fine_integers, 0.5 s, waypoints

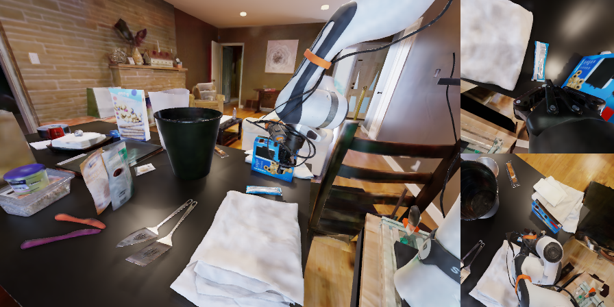R 417 -191 94, 19 1 -98, 62 -77 11, 3. Camera 218 419 430, 53 -74 -41, -80 -60 4
41652,-19083,9411,28975,10337,2827,267

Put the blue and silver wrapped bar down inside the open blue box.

40692,-18457,5064,30284,9183,2729,7268
